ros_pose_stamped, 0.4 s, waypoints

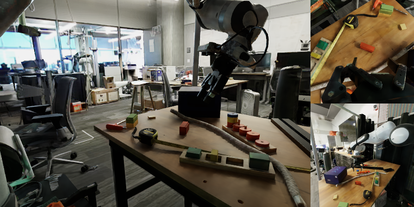R 621 98 118, -41 33 -85, 63 78 0, 80. Camera 61 -304 257, 63 75 -21, 76 -65 -3
pose: {position: {x: 0.6215, y: 0.0977, z: 0.1184}, orientation: {x: -0.321, y: -0.906, z: -0.090, w: 0.260}}
gripper: {position: 0.0799}

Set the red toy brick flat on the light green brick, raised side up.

pose: {position: {x: 0.5816, y: 0.1248, z: 0.0970}, orientation: {x: -0.457, y: -0.801, z: -0.190, w: 0.336}}
